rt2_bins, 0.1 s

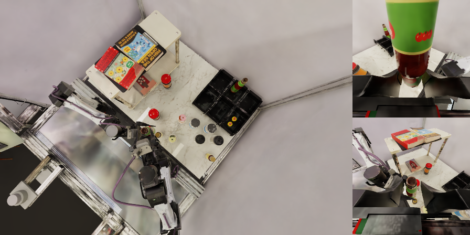R 113 -120 385, 52 84 -14, 85 -52 -1, 57. L 131 -125 240, 65 -76 -1, -76 -65 -2, 48. Camera 200 -243 1024, 9 9 -99, 64 -77 -1

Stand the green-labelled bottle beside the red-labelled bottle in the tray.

0 129 128 126 128 128 128 84 127 128 127 128 128 129 159
